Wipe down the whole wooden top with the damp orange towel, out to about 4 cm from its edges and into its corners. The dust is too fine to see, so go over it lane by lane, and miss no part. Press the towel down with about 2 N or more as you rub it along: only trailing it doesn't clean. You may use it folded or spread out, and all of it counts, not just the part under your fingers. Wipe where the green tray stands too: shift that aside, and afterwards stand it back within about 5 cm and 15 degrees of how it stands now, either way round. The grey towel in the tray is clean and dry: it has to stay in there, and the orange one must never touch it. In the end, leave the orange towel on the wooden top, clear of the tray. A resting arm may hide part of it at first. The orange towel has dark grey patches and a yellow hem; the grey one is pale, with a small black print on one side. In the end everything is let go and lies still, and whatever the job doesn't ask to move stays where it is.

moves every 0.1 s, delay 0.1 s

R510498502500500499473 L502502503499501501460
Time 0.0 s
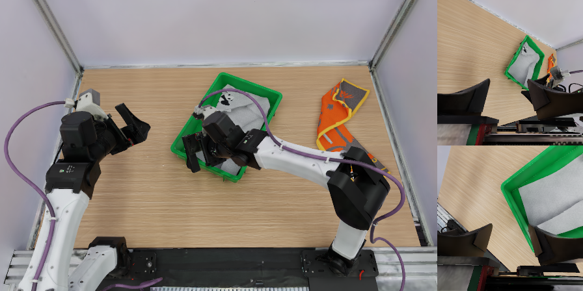C560 R485713358444571544579529554091 L442680364521545587587452504091

R519496504500500499473 L504504505499502502460
R541491509500500497480 L508508511498505503463
R559482513501500496500 L511509515498507505490
R574472516503500496500 L514511523498509507494
R581469516504498496500 L517509529499511508500
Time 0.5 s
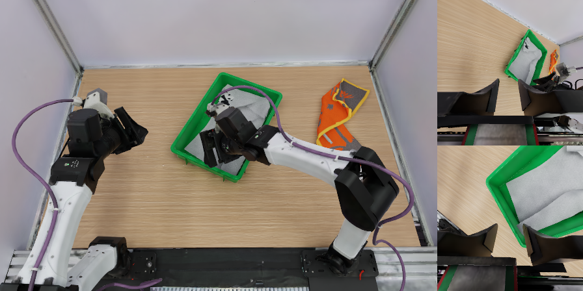C560 R498714362449574544582526550065 L445686365523551583588453504045

R585478514503497495500 L520505535501513509500
R587487511502495493500 L521499540503514510500
R586495509500495493500 L523497543504515510500
R585497508500493492500 L524499543503516510500
R583498508501493493500 L523502542503516510500
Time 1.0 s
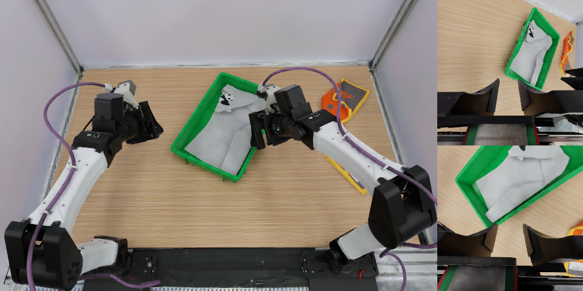C560 R533707371457576549587520546065 L453697376530563571593463494045

R582500508501492493500 L524503542502517510500
R580500509502492494500 L525504541502517510500
R579500510502491494500 L526505540501518509500
R578502514502491494500 L526508537499518509500
R577503519503491494500 L525511534497518509500
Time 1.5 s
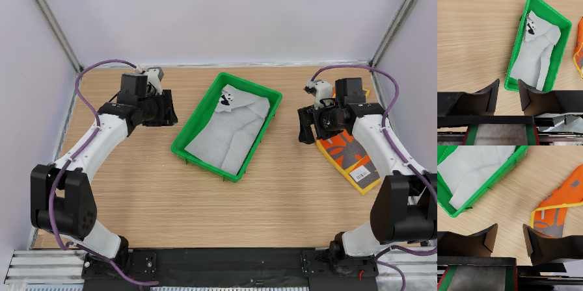C560 R566710375465580548589513544065 L462703389533570563594473481045

R577504520503491494500 L525512531496518509500
R577503520504491495500 L524512528496518509500
R572502520504491495500 L521510522496516507500
R568502519504492495500 L518507519496514506500
R550500515504492497500 L513504512497511504500
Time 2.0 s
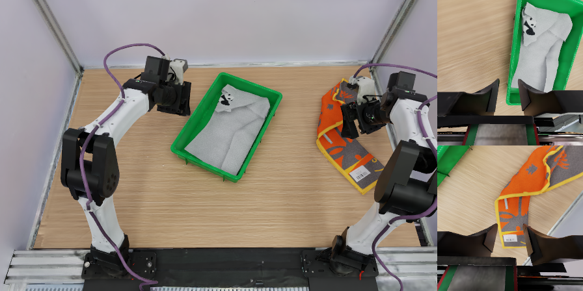C560 R603715383472583547590505544065 L471712403535578552592483464045

R536497512503492498500 L511501509498510503500
R516494507503493500500 L508498503499507502500
R503491505503494501500 L506494502500506500500
R496491503503495502500 L505492501500504499500
R494491503502496502500 L504492502501504499500
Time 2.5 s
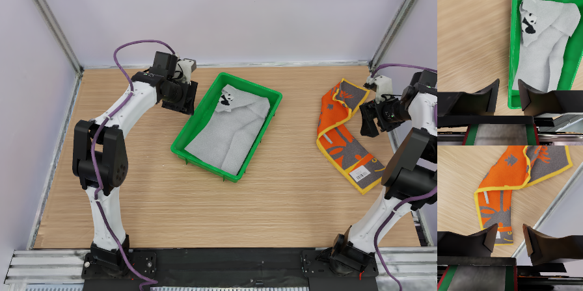C560 R617717385474584547588501547065 L473715405535582547590485459045

R495491503502497502500 L505491503501503498500
R495491503502498502500 L505492503501503498500
R496492504502498502500 L504493503501503498500
R497494503 L503496501
R498496502
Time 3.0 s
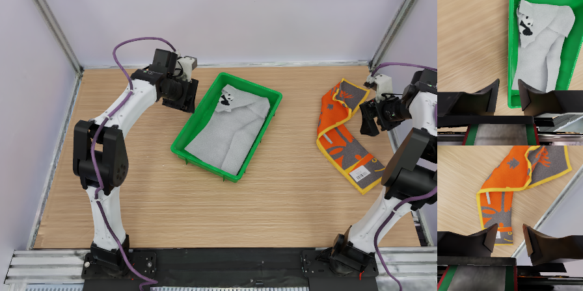C560 R616716386472583548587501550065 L474713406537581546589485456045

L501502499
hold
hold
hold
hold
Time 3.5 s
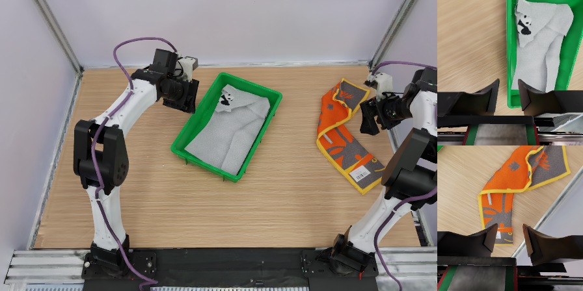C560 R615715386470583548586502550065 L475713405537581545588484455045

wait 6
R499509504500501500500 L504507506
R498518508 L507514511501501500500
R495537515500503500500 L510529513
R492554520500504500500 L511540514
R491561516500504500500 L510538509
R496558512500504499500 L507536504
R502542509502504498500 L503531501
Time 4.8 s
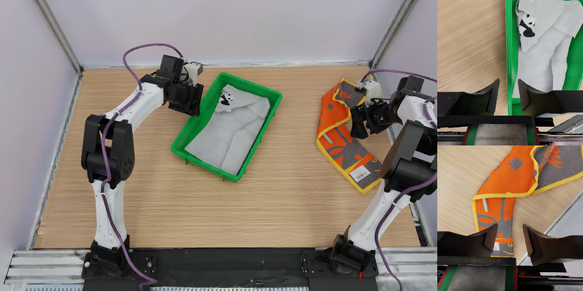C560 R613727390469583547586504550065 L478722409538581545587484454045

R505529508503504497500 L502526501
R504522506503503497500 L500519501
R503522503502503497500 L500514500
R501518500500502498500 L500510499
R500515498 L499509498
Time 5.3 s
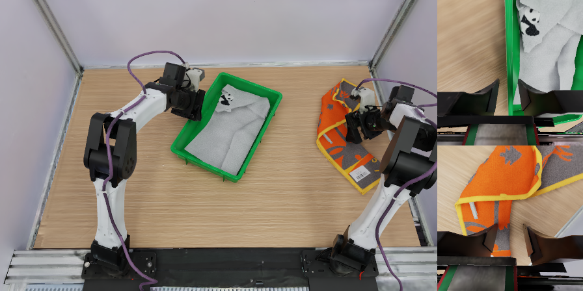C560 R613739393471582549587502549065 L479729409539580546587485453045

R500512497 L499510497
R500512496 L498510496
R500512496 L498509496
R499512496 L498506498
R499511496 L499503500
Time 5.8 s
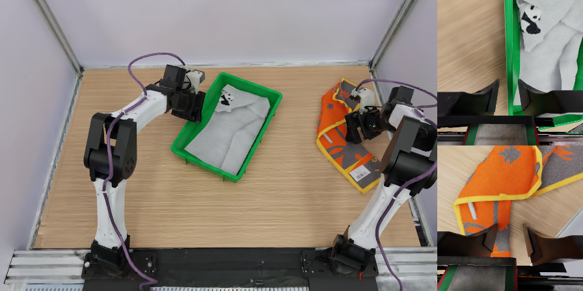C560 R613739393471582550587502548065 L479731409539580546587485453045

R500511495
R500511495
R500510495
R499510495
R499510495
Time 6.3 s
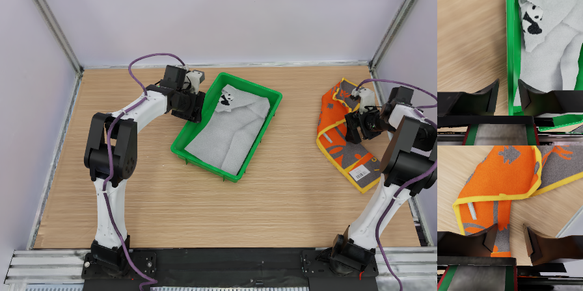C560 R613739393471581550588502547065 L478731409538580546588485454045

R500510495498500498460 L500500499499501500460
R500511495498500498460 L500500499499501500460
R501511495498500497460 L500500499499501500468
R502512491496501498472 L499500500500501501490
R500512489495500499477 L499500500500501501490
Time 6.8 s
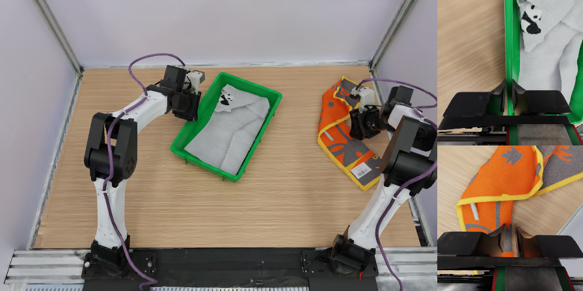C560 R614739395472580553588499547017 L479731409538580546587484454011

R497513486494500500491 L499500500499500501490
R497512486494500500492
R497512486494500501492
R497511486494500501492
R497511486494500501492
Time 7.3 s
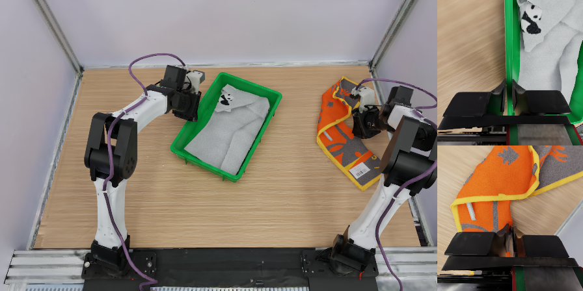C560 R614739396473580554588498547009 L479731409538580546587484454011

R497511486494500501492
R497511486494500501492
R497511486494500501492
R497511486494500501492
R497511486494500501492
R497511486494500501492
R497511486494500501492
R497511486494501501492
R497511486494501501492
R498517475489496501492 L499493499
R500522464485492501492 L498486499500500499490
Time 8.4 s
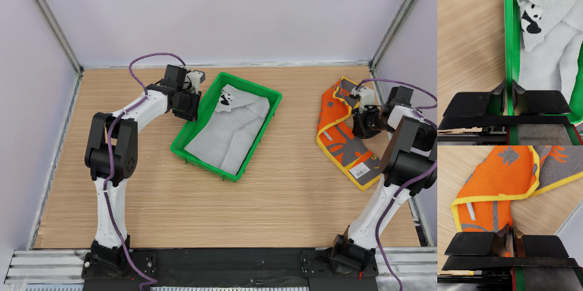C560 R614739396473580554588498548009 L479731409538581545587484454011

R498521456485485501492 L491482498500497498490
R495520450485480503492 L485477498500494498490
R492519442485477503492 L472477498501489497490
R490517434485476504492 L458477496502484497490
R487516426485476503492 L445477495503479497490
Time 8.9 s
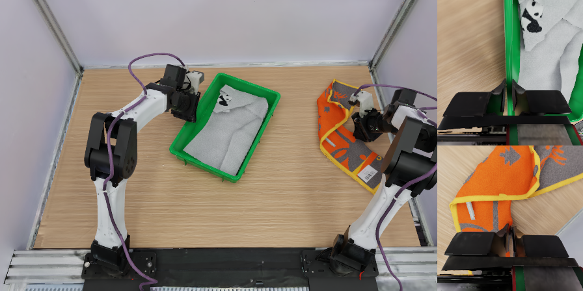C560 R614739392465580549577494564009 L476731407536583543589485456011

R485515419485477503492 L441477496504476497490
R482514414485478503492 L443477501506476497490
R480513413485479503492 L447476504508477497490
R479512414485480502492 L448476505509477497490
R479511414486481502492 L447476505510477497490
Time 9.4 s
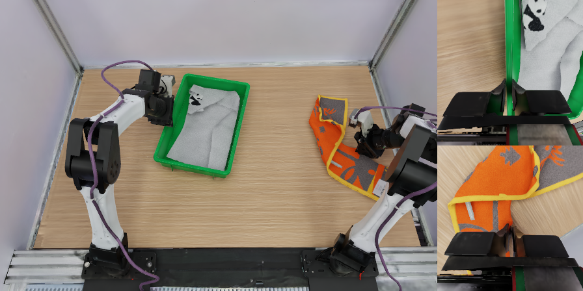C560 R612739376455580540558491581009 L456731403523586546597485480011

R481510415486481501492 L446476506510477497490
R483509416487481501492 L446476506511477497490
R489509420486481498492 L448476507511477498490
R495509424486482496492 L449476506511478498490
R496508433485484495492 L457480508511481499490
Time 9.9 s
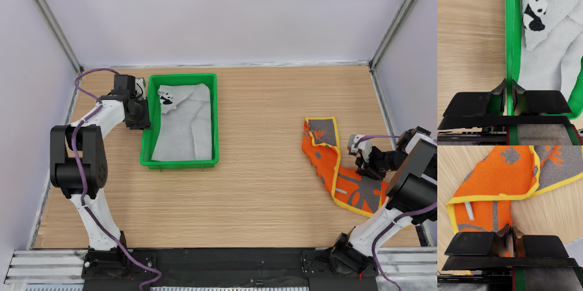C560 R608739356450580532540489591009 L436731400509586550599486505011

R496508441485487495492 L464485509512484499490
R496508452485490496492 L476490510512488500490
R497508460485493496492 L485495510511492500490
R499508466485496497492 L489494510510494500490
R500507468486498497492 L489494509509495500490
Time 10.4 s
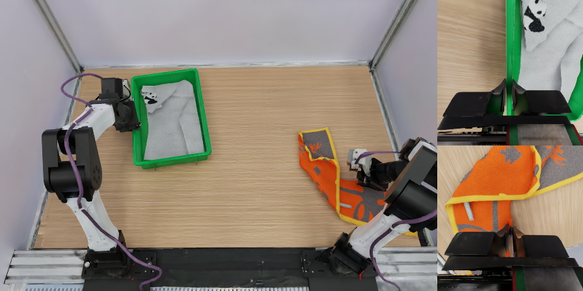C560 R607739348449582526529488595009 L428731400503585553598486517011

R500507469486498497492 L490494508508495500490
R500507469486498497492 L490494507507495500490
R500507469486499497492 L490494507507495500490
R500507470486499498492 L490494506507496500490
R500507470486499498492 L491494506506496500490
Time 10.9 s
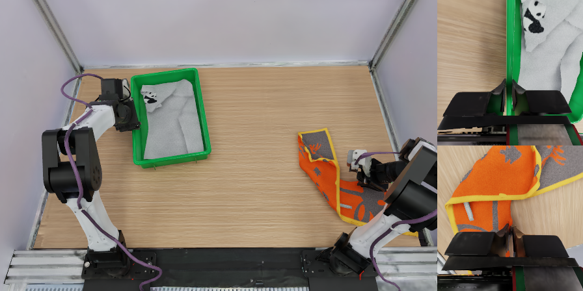C560 R607739348449582525528489595009 L427731401502584555598486517011

R500507470486499498492 L491494506505496500490
R500507470486499498492 L492494505505497500490
R500507470486499498492 L494494505504497499490
R500507470486499498492 L497494504504498499490
R500507471486499498492 L499495504
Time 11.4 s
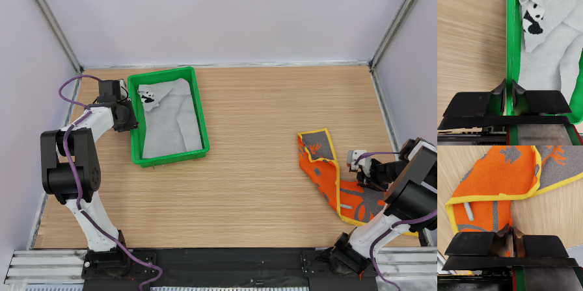C560 R607739347449582525528489595009 L425731401500582557597486520011

R500507471486499498492 L501495503
R500507471486499498492 L502495503
R500507471486499498492 L502495503
R500507471486499498492 L502495503
R500507471486499498492 L502495503
R500507471486499498492 L501495503
R500507471486499498492 L501495503
R500507471486499498492 L501495502
R500507471486500498492 L501495502
R500507471486500498492 L501495502
R500507471486499498492 L501495502
R500507471487499498492 L501495502
R500507471487499498492 L501496502
R500507471486500498492 L501496502
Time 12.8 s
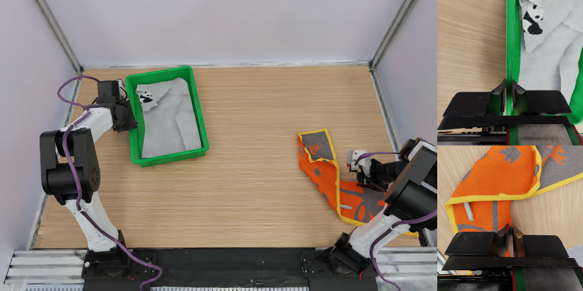C560 R607739347449582524528489595009 L425731401500581558597486521011

R500507471486500498492 L501497502
R500507471486500498492 L501498502
R500507471487499498492 L501499502
R500507471487499498492 L501499502
R500507471487499498492 L501499502
R498507468485503500492 L501499502500501500534
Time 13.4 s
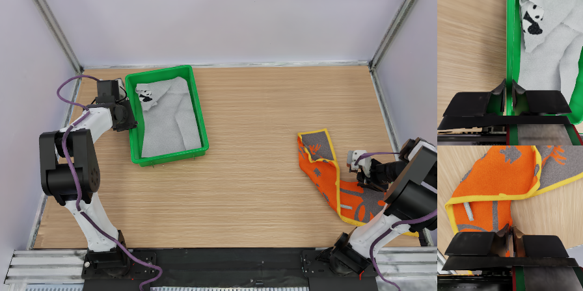C560 R607739347449582524527489595009 L425730402499581559597485521011

R497508466483507502492 L501499502500501500534
R486507468484509505492 L500490501500501500530
R475507470486511507492 L498486496497501501500
R466506482488514507492 L496474493495501501500
R459506495490516507492 L495464490494501502500
